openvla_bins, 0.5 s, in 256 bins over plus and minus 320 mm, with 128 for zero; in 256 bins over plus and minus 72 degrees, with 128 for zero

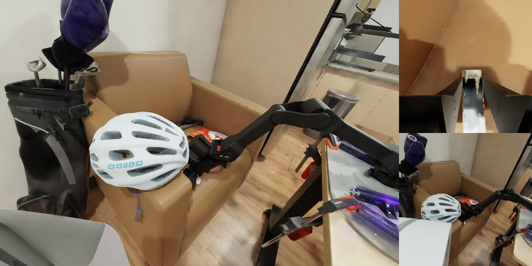R -59 174 654, -64 47 61, 41 -47 78, 25. Camera 343, 14 -80 -58

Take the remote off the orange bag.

128 131 130 128 128 128 45
